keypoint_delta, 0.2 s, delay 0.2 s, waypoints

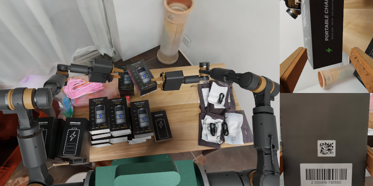R 65 876 486, -99 0 -10, 0 100 -1, 62. L -114 846 526, 89 43 13, -41 90 -17, 42. Camera 1162, -1 90 44, 100 1 0

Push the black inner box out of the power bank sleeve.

R546427433511506446511497447 L536465472540436454505415437
